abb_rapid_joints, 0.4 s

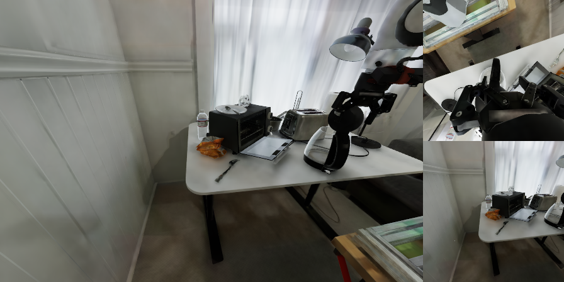R joints -3 -44 25 -164 19 124 27, 298 114 248, 3 -1 -100, 37 93 0, 85. Camera -79 685 419, 87 -16 -46, -18 -98 0
MoveAbsJ [-2.7,-44.3,25.1,-164.2,19.2,123.7,27.2], vmax, fine, tool0;
g_MoveTo 84.8;

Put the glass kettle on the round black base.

MoveAbsJ [-6.3,-45.2,29.8,-168.7,21.0,132.0,32.8], vmax, fine, tool0;
